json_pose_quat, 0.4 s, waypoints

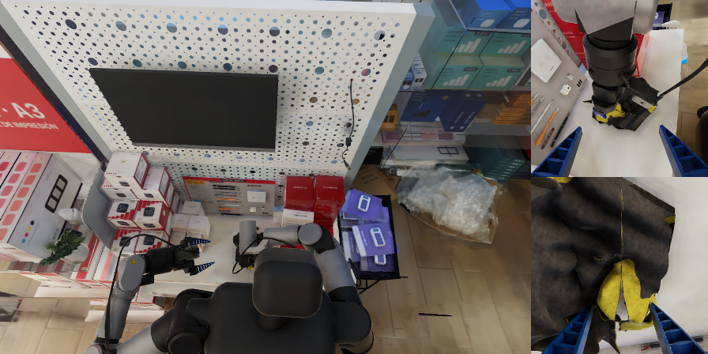R 377 121 41, 28 8 -96, 3 99 10, 57. L 250 244 248, 37 -79 -49, -93 -30 -22, 76. Camera -82 10 1336, 53 3 -85, 6 -100 0
{"right": {"position": [0.377, 0.121, 0.041], "rotation": [0.139, 0.022, 0.989, 0.045], "gripper": 0.057}, "left": {"position": [0.250, 0.244, 0.248], "rotation": [0.213, 0.666, -0.550, 0.457], "gripper": 0.076}}

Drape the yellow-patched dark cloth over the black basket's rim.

{"right": {"position": [0.377, 0.123, 0.058], "rotation": [0.138, 0.022, 0.989, 0.046], "gripper": 0.060}, "left": {"gripper": 0.077}}
